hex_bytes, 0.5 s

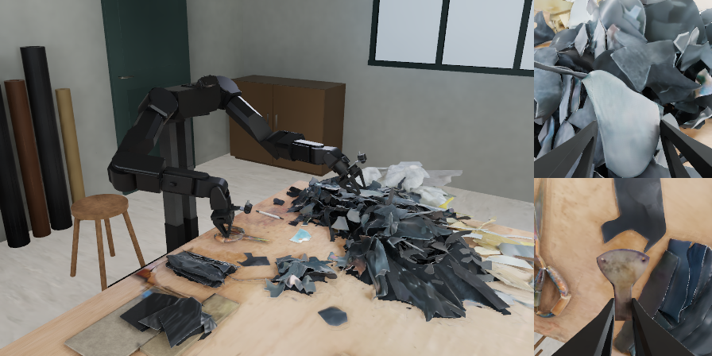R -140 745 1476, 14 99 -1, -10 0 -99, 17. L 359 661 1681, 62 68 -39, -51 -3 -86, 62. Camera 835, 0 34 94, 100 0 0

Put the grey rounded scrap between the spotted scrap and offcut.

800800800800800800E285BAC2B61D6808719EE6F2
